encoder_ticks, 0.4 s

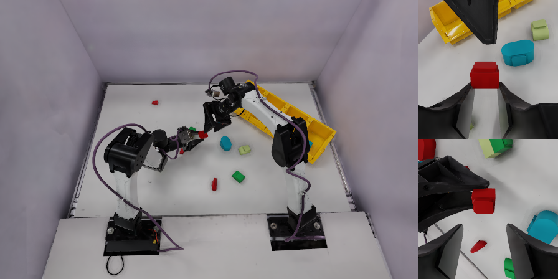R joints 28 127 116 -56 -32 9, 377 10 125, 3 62 -79, 45 -71 -54, 54. L joints -19 118 36 80 49 18, 371 56 76, 38 -93 -3, -89 -36 -29, 31. Camera -159 38 931, 51 -2 -86, -2 -100 1
2371,3498,3366,1409,1683,2152,54,1833,3393,2462,2958,2611,2252,31

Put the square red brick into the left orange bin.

2399,3510,3348,1455,1721,2182,54,1833,3393,2462,2958,2611,2252,0
